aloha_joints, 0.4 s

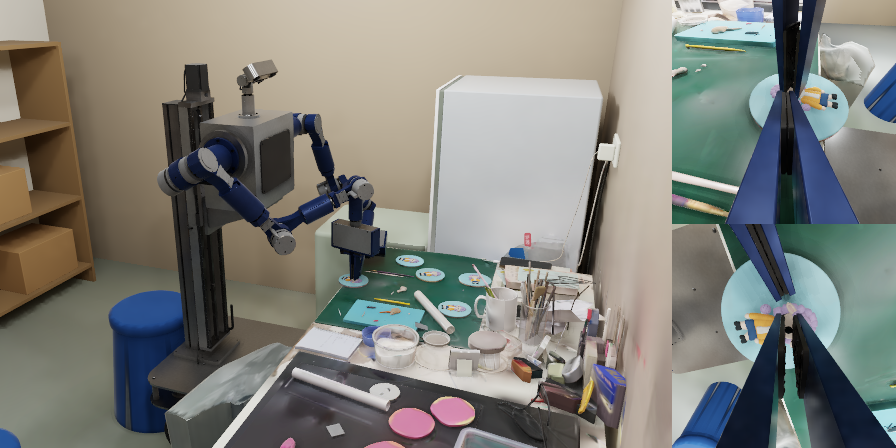R joints -59 118 60 -72 -6 112 -38, 353 1 26, 0 -1 -100, 97 -25 0, 5. L joints -94 -63 144 -111 -59 34 45, 354 44 23, 16 -90 -41, -98 -18 0, 0. Camera 902 -1676 845, -32 88 -34, 94 34 0
[-1.649, -1.099, 2.511, -1.935, -1.031, 0.592, 0.785, 0.00, -1.037, 2.057, 1.042, -1.259, -0.106, 1.963, -0.662, 0.06]

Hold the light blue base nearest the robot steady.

[-1.649, -1.099, 2.511, -1.935, -1.031, 0.592, 0.785, 0.00, -1.043, 2.058, 1.039, -1.245, -0.110, 1.947, -0.660, 0.01]
